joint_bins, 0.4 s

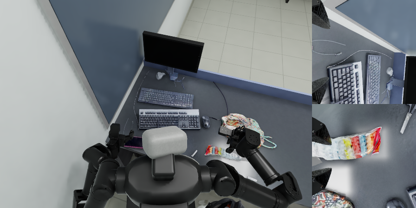R joints 39 -63 -25 -127 14 42 75, 286 -446 74, 7 8 -99, 93 -35 4, 47. L joints 23 24 20 -157 63 72 32, 380 234 184, 81 -12 -58, -14 -99 0, 92. Camera -163 20 1302, 55 0 -84, -1 -100 -1

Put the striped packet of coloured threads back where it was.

139 132 130 120 135 118 122 226 128 128 128 128 128 128 128 255
